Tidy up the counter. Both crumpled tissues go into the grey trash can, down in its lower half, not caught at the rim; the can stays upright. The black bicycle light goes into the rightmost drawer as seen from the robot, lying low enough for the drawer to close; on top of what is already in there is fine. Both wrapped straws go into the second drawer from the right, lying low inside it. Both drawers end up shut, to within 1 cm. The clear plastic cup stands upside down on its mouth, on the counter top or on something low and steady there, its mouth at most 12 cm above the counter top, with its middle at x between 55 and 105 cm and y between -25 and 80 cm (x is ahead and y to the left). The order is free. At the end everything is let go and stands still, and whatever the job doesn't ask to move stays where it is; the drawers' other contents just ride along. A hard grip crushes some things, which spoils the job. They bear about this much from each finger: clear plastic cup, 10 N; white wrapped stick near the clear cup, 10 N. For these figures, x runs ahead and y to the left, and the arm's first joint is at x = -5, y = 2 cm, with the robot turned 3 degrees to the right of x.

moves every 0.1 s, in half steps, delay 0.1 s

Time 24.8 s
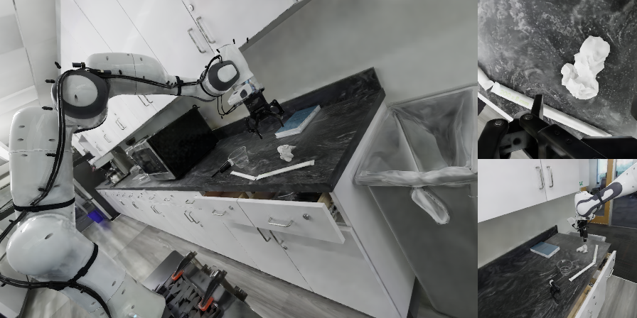C517 R500568465498600498600502498087e409465397

R515586508504506496500
R513578509504504498500
R511560509504504498500
R511550509506502497500
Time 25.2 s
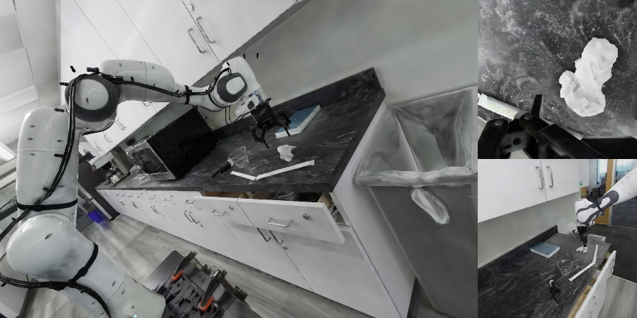C517 R500579465499600497600501497087e412469399

R511544511506502497500
R511540511506502497500
R509536511506502497500
R509534511506502497500
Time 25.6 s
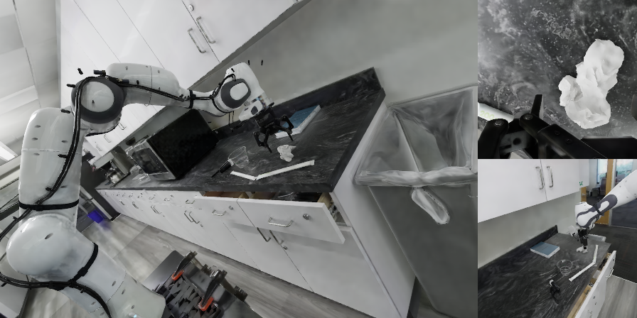C517 R500584465499600497600501497087e413471401

R509532511506502497500
R509532511506502497500
R509534511506502497500
R507530511506502497500
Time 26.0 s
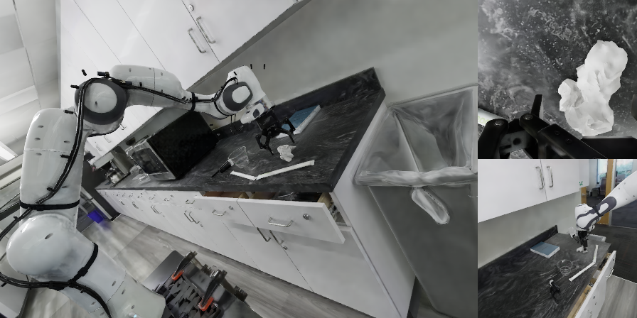C517 R501587465499600497600501497087e413472401

R507524511506502497500
R507518511508502497500
R507514511508502497500
R507514511506502499500
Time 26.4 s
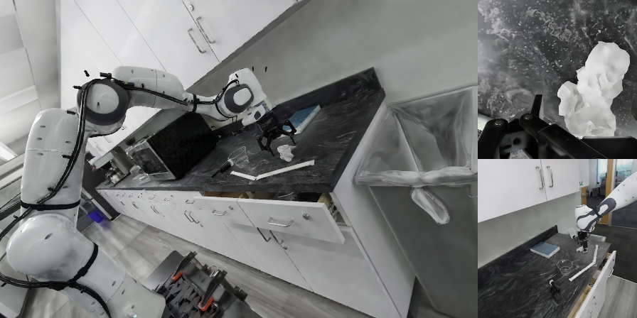C517 R501589465500600497600500497087e414473401

R503512508506502499500
R501510508
R501506506
R498500504
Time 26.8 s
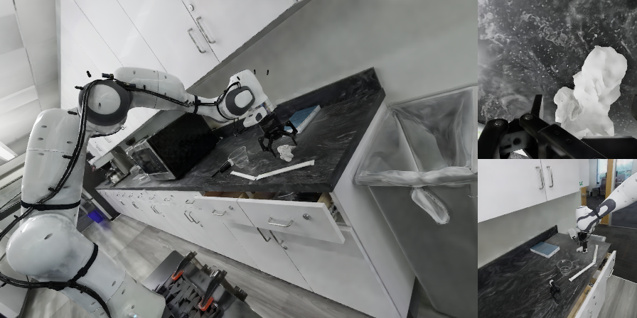C517 R502591466501600499600499496087e414474402

hold
hold
hold
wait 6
R500498498500500500460
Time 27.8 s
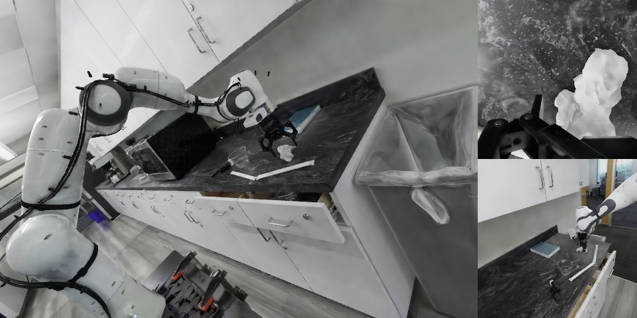C517 R502591466500600500600500496087e415474401

R500498498500500500460
R500498498500500500460
R500498498500500500460
R498500498500500500460
